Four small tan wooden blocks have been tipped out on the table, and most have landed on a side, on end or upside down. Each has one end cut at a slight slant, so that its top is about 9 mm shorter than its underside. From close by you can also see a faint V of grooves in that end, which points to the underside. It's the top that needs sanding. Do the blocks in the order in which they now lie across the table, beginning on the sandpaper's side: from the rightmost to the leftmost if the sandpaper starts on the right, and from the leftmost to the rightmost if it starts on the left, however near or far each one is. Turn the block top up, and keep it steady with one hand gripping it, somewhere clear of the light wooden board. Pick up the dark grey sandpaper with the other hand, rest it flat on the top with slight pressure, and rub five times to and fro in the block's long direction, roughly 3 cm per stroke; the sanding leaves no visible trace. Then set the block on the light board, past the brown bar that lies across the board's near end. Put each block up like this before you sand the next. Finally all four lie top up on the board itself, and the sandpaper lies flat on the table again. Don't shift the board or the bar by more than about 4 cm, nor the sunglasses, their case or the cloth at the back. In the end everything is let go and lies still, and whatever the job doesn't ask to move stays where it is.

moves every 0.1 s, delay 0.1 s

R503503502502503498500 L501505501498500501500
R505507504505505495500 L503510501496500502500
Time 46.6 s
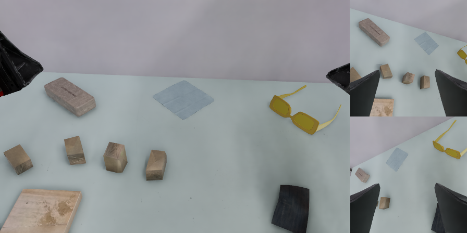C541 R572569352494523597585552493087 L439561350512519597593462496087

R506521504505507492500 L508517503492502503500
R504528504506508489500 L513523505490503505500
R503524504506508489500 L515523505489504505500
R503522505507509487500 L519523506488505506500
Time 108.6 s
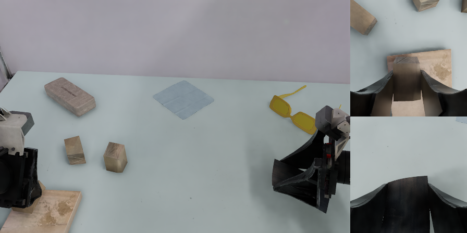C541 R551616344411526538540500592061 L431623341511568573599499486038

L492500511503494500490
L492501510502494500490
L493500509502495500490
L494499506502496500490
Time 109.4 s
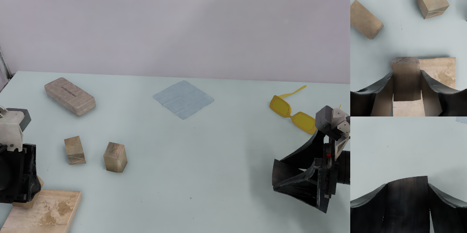C541 R551616344411526538540500592061 L429623344507566575600499491038

hold
L500500498
L500501497
L499504495499500500490
L498506493
L498506492
L498508493498500500490
L499507496
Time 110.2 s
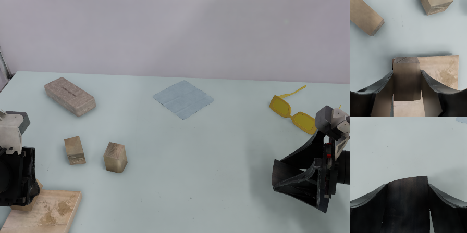C541 R551616344411526538540500592061 L428625343506567574600499492038

L499506497498500500490
L500508497
L501507497
L500505497
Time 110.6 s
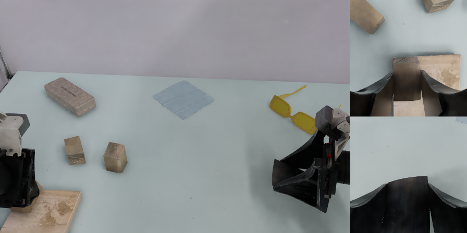C541 R551616344411526538540500592061 L428626343506568573600499492038

L500504498
L500503498
L500503498
L500503497
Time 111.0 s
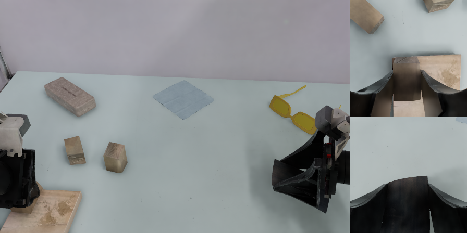C541 R551616344411526538540500592061 L428626343506568573600499492038

L500503497
L500502498
hold
hold
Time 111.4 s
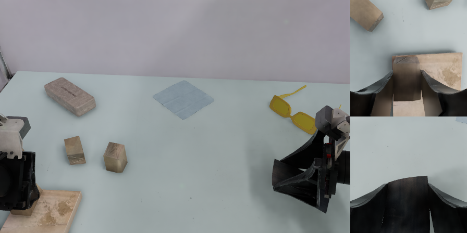C541 R551616344411526538540500592061 L428627342506569573600499492038

hold
L501498502
L501497504
L501497506
L501497509
L501498508
L501500507
L501500505
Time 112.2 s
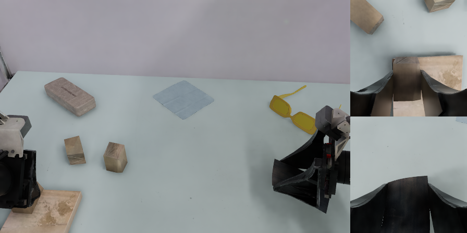C541 R551616344411526538540500592061 L428627343506568573600499492038

L501500503
L501499502
hold
hold
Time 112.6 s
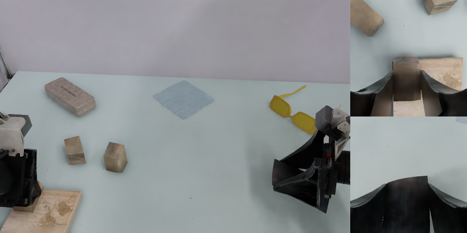C541 R551616344411526538540500592061 L428627344506567574600499492038

L501498501498500500514
L501497501498500500514
L501497500499500500514
L501497500
L502495494497502500500
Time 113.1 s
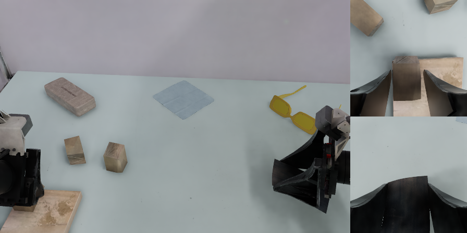C541 R551616344411526538540500592061 L428627344506569572600499492051

L504492487493504500500
L506480488493509500500
L509468493495514500500
L511461499497520501500
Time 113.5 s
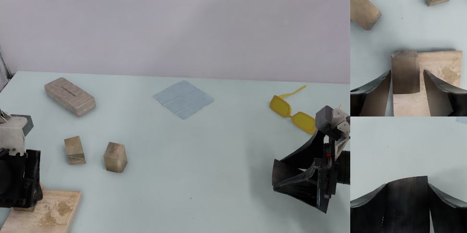C541 R551616344411526538540500592061 L429624342509573568599499488051

L511462501496524501500
L512473500494527501500
L514482499491528502500
L519493498489529502500
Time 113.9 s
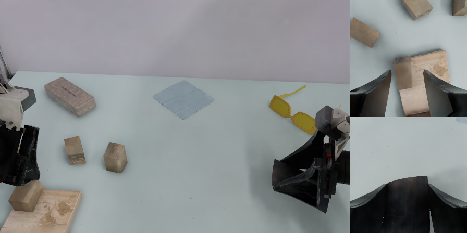C541 R551616344411526538540500592061 L431613346519573565596501471051

L522497497488530503500
L526496499490530503513
L530494501490531503513
L535493503491532503509
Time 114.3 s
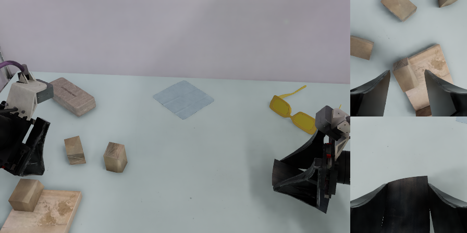C541 R551616344411526538540500592061 L435612349530580551586501449058

L537493504491532503500
L538493503491532504500
L538493503490531504500
L538492503491531505500
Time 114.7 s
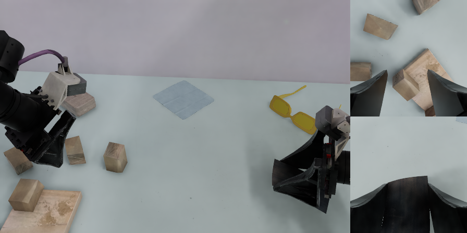C541 R551616344411526538540500592061 L445610354537585536569501427063

L537492503491531505500
L535494503492531506500
L534495503493531506500
L531500503494531507500
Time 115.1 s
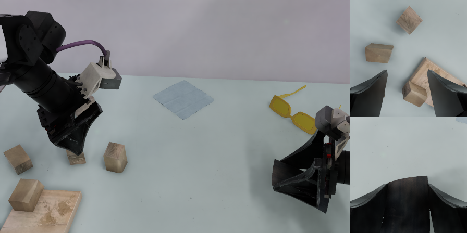C541 R551616344411526538540500592061 L457608361540590520543501410063

L529504503495531508500
L524512500495531509500
L519517497495530509500
L512515493495523508500
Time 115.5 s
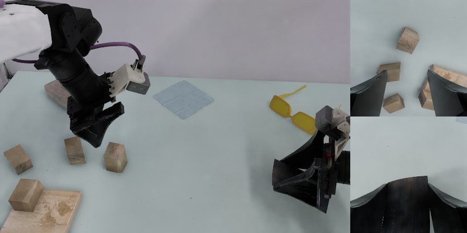C541 R551616344411526538540500592061 L466610366538592510519502402063

L508513492495522508500
L507509493496520507500
L508507494497520507500
L508508493497519506500
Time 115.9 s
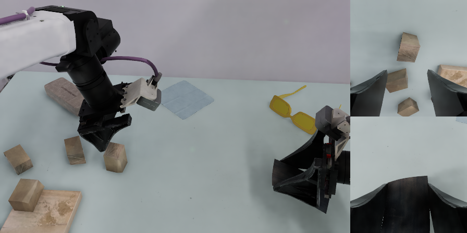C541 R551616344411526538540500592061 L469615367533595501500501400063

L507506492497517506500
L507504492497515505500
L506502493498514504500
L507503492497512504500
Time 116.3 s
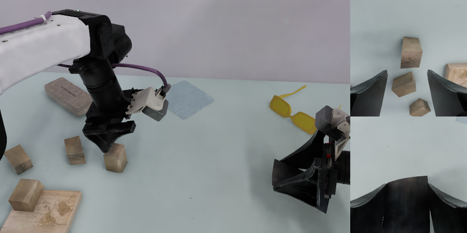C541 R551616344411526538540500592061 L471618368528596497485502401063

L506504491497511504500
L505502491497509503500
L503501489496506502500
L502499489496504502500
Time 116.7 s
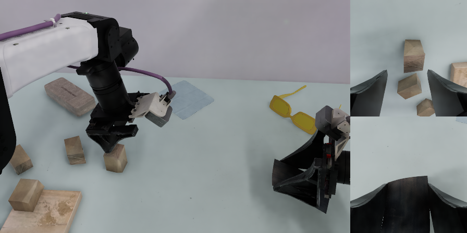C541 R551616344411526538540500592061 L472619368526597496478502402063

L502498490496503501500
L502499490496503501500
L502499489496503501500
L502499490497503501500
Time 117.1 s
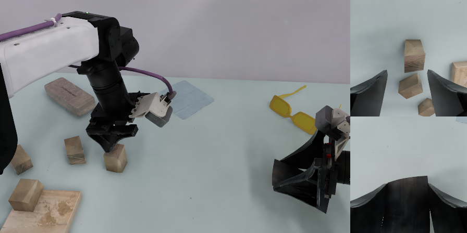C541 R551616344411526538540500592061 L472619368525597496477502403063

L502499492497502501500
L501499495
L500499498
hold
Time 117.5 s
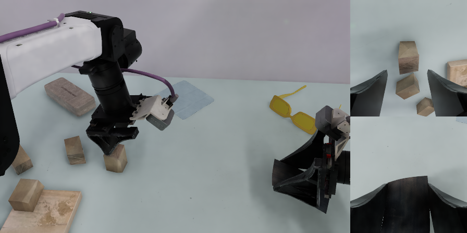C541 R551616344411526538540500592061 L473619366524597492475499403063

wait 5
L501506500501499499500
L502511499501498499500
L502518498
L502521498
